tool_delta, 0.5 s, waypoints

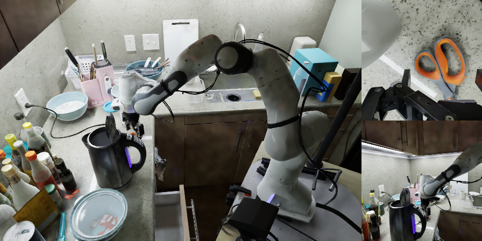R -238 797 888, -6 100 2, 69 5 -72, 88. Camera 984, 0 62 78, 100 0 0

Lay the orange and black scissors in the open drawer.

R502498526500500500499
